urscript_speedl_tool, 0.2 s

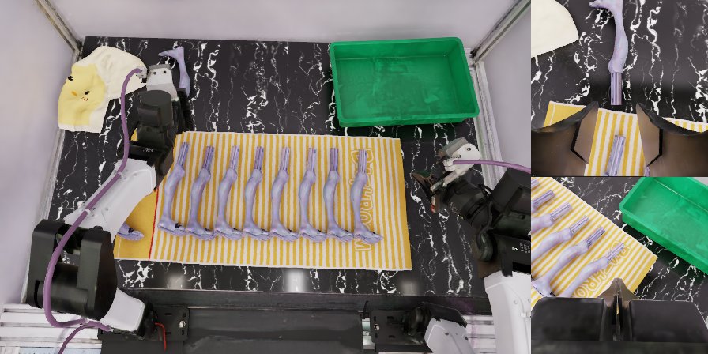R 315 710 235, -48 44 76, 81 -10 57, 0. L -212 795 423, -7 51 86, 99 -3 10, 50. Camera 911, 1 95 31, 100 -1 0

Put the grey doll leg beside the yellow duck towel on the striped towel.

speedl(in_tool([0.000, 0.000, 0.000, 0.00, 0.00, 0.00]), a=5) # right
rq_move(255) # right
speedl(in_tool([-0.034, 0.003, 0.054, -0.01, 0.01, 0.01]), a=5) # left
rq_move(126) # left
